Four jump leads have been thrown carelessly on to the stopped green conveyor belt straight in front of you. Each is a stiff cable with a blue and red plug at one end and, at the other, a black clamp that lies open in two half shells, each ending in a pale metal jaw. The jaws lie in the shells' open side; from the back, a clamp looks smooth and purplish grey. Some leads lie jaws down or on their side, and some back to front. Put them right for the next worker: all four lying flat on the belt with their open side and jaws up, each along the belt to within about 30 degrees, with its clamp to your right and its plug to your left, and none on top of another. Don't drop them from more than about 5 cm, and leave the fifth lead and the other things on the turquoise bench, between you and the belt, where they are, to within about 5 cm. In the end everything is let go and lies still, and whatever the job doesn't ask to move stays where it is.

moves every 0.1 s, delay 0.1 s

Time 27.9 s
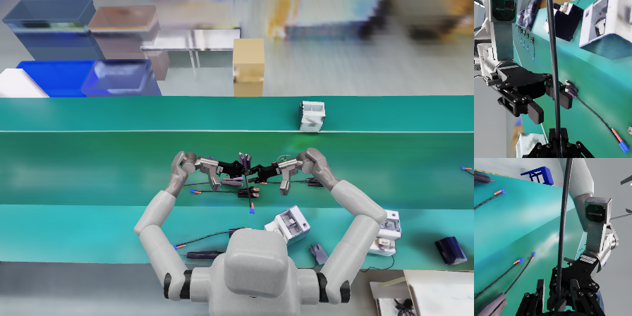C557 R504755389405530488468411531035e611724333 L507759398595531494469588464006e408748331

R494500499500500500466e499511500
R499499500500500501466
R501499501500501501479
R501500500500501500495
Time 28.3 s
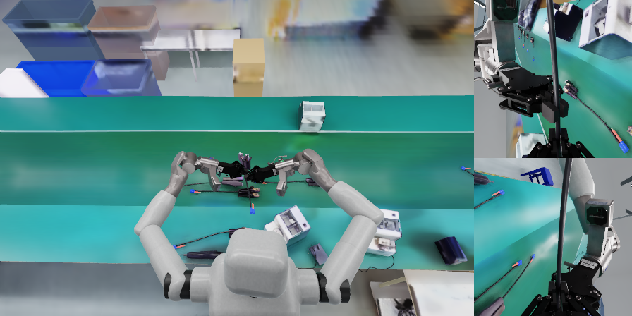C557 R501755388405529487468410531006e610727333 L507759398595531494469588464006e408748331

R501500500500500500495
R501500501500500500495
hold
hold
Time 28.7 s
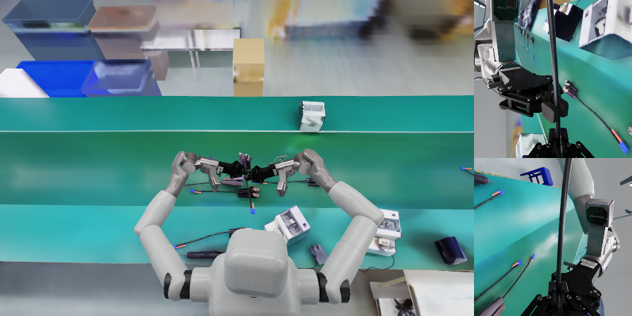C557 R501755388405529487468410531006e610727333 L507759398595531494469588464006e408748331

hold
R501500501 L498499500500500499520
R502499501 L497498500500500499520
R510502502499502499495 L489497501499499500516
R516504503499504498495 L483497501499499501505
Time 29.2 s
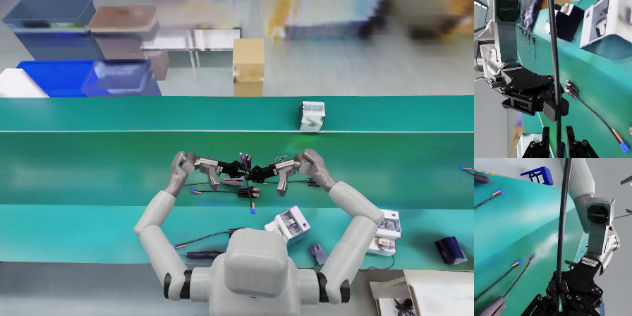C557 R502755388405530488468411532006e611727332 L506758398595530494470588464023e408748330

R526511505499509494495 L475503504498495505500
R533517505498513492495 L472508506497491507500
R540525505498517490495e532505467 L472518507494486511500
R543530506497519489495e531507464 L475527507492483514500
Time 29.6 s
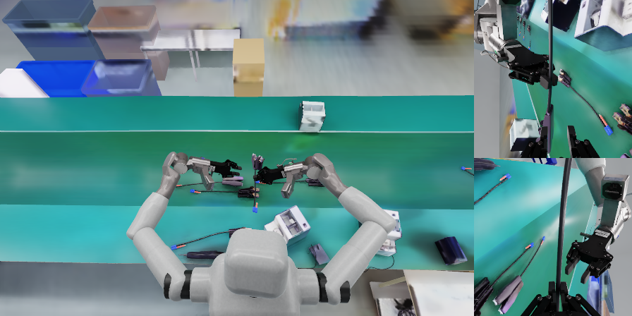C557 R514761391408539502465415539006e619726325 L496760401593537503467584457026e402746326

R543530505496520489495 L477533506491481516500
R543531505497520488495 L479536507491479517500
R542532503497520488495 L480536506491479517500
R542531504497520489495 L480535506490480517500
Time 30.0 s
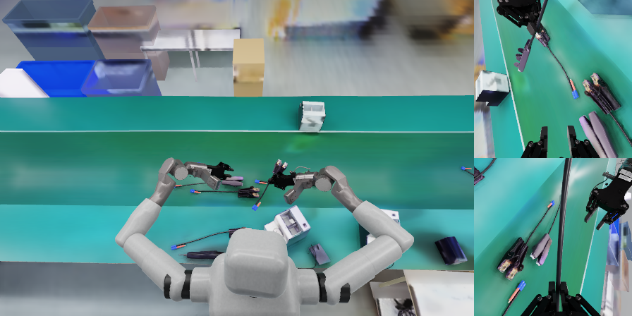C557 R532775394421555526465424554006e629727311 L486774406577559523466569436026e395743320

R541531504497520489495 L480535506490480517500
R542532505496520488495 L480533507491480517500
R541532504496520488495 L481533507491480517500
R541532505497520488495e504507488 L482533507491480517500
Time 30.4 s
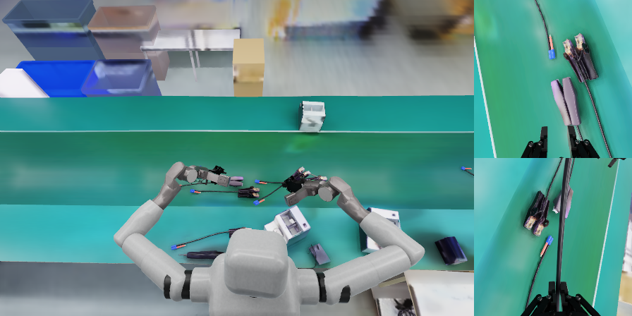C557 R551788397443569545472432568006e633727303 L476789410549580534475551417026e395742321

R541533504497519489495e502509492 L483533507490480516500
R540534504496520489495 L482534508490479516500
R541533504496520488495 L483530508492482515500
R538533504496519488495 L486526507492485513500
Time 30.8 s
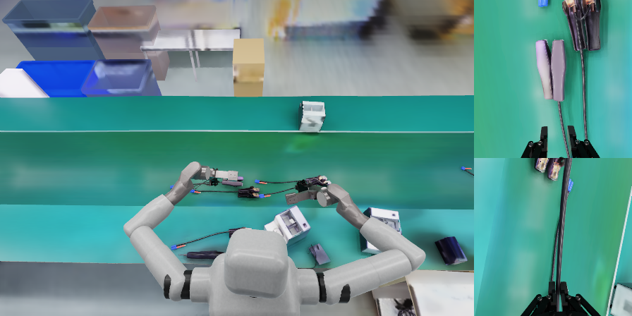C557 R570801400472579554484440578006e634729300 L467802414518593533492534406026e402742328

R536535504496518489495 L490518506494489510500
R535536504497517490495 L494512505497492507500e513488514
R527535503498513492495 L497506502499496503500e505487508
R519534502498509493495 L497501502
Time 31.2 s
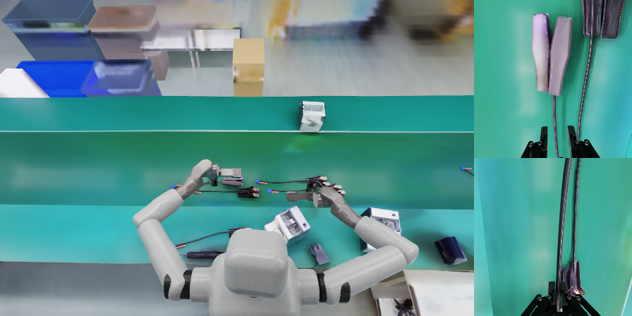C557 R586815402499584554497446584006e632732305 L464810415502596527503527404026e409740335

R510528501498505496495 L498499501
R503522500e495514504
R500514500e497511501
R498509499 Le500489503
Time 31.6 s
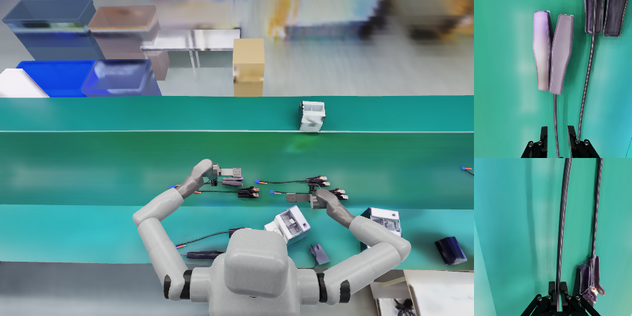C557 R591825402508585552500448585006e630736308 L463810416501596527503527404026e409738335

R497502500501500500515 Le500488503
R497499501501500500515 L497498502
R497499500500500500512
R497499501
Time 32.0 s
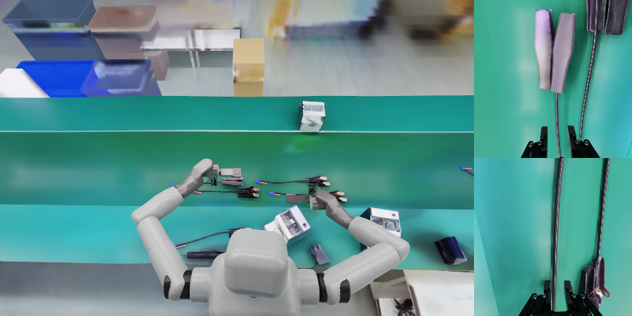C557 R591827402508585552501448585018e629737308 L463809416501596528503528404026e409736336

R497499501
R499499501
hold
hold
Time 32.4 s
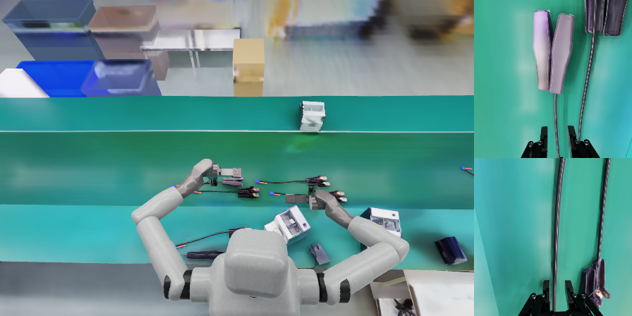C557 R590827402508585552500448585019e629738308 L463810416501596527503527404026e409736336

hold
hold
R499496498 L499506502
R499492495 L499512503
R500483490 L499524504
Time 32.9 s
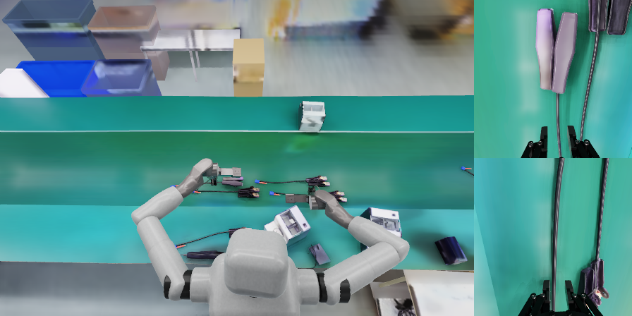C557 R590826401508585552500448585019e630737308 L463810417501596528504528404026e410736336

R500476486 L499532506
R499473485 L498534506
R499474485 L499533506
R500481490 L500524504
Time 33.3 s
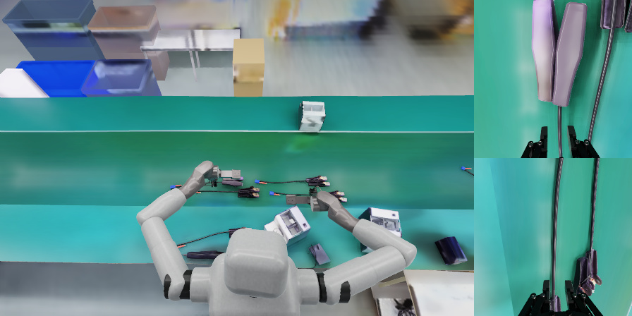C557 R589817395508585552500448585019e632734303 L462821420501596528503528404026e413741337

R500489494 L501516501
R501495497 L501506499499501500474
R501499499 L502501498499501500474
L501500498500501500486
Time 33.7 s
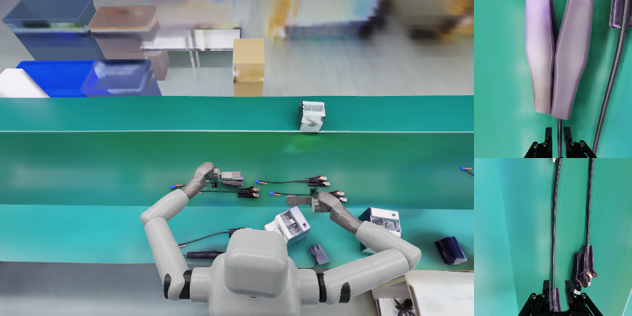C557 R588813393508585552500448585019e634732301 L462826421501596528503528404010e415743338

L501500499500500500495
L500500499500500500495
L500500500500500500495
L501500500
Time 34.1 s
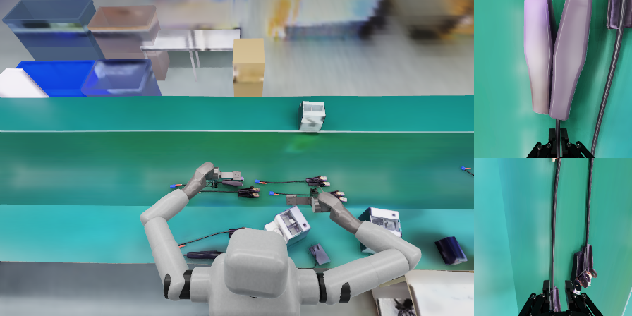C557 R589813393508585552500448585019e634732301 L462826421501596527503527404006e415743337

R497496500499500502515 L501496499
R494491500497500505515 L501492499
R484482502494501510509 L504483499504504500495
R478476504491502514500 L508476498508508500495
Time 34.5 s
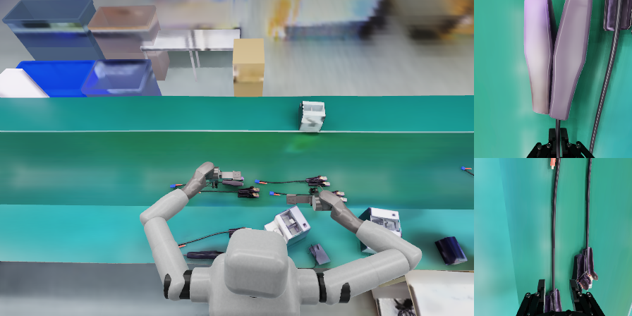C557 R586811393503587548504451587033e634731301 L463824420501596528502528404006e414742337

R468468508489502518500 L515469494513513499495
R464464508487503521500 L520465492516516499495
R462462509487503522500 L523464489518519499495
R463463509487503522500 L525464489520520498495
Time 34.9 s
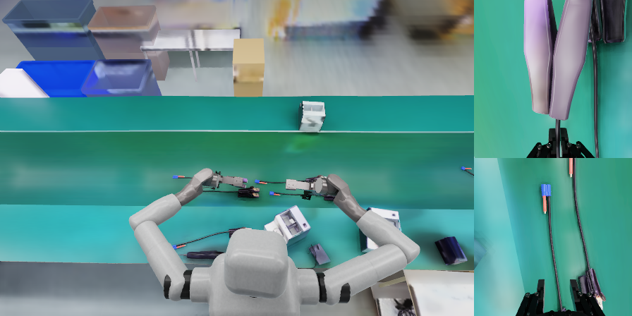C557 R573799394479593532518472594033e632730306 L469812418509589546484546413006e405740331

R462464509486503522500 L525466487520521498495
R462464508486503522500 L526468485520521499495
R461465507486503522500 L525469484520520499495
R462465507486503522500 L525469484519520499495
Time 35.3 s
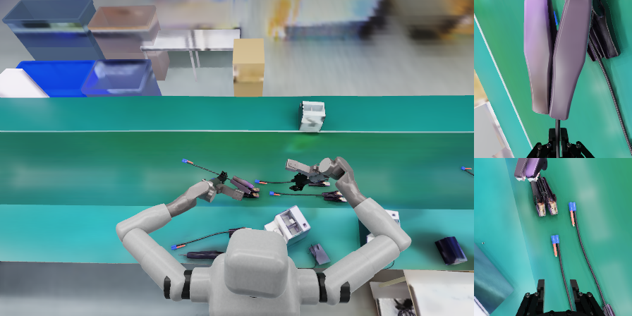C557 R557785396450585514528500596033e627730315 L480796414529570565463571440006e395738322

R462466507485503522500 L524469485519520499495
R462467506485503522500 L524469486520520499495e489501481
R461467505485503522500 L523470486519520499495e491502484
R462467505485503522500 L523469486519520499495
